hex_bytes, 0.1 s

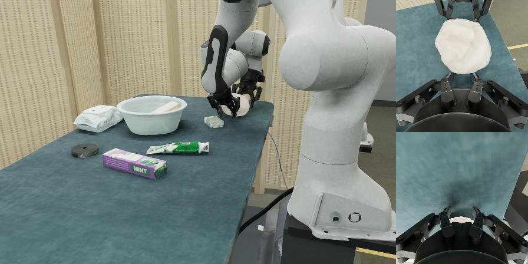R 198 412 1474, -23 90 -37, 85 0 -52, 58. L 115 410 1341, 23 90 37, 85 0 -52, 51. Camera 433, 0 34 94, 100 1 0

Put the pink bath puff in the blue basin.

7CD80181880080080051982B800814800800800669
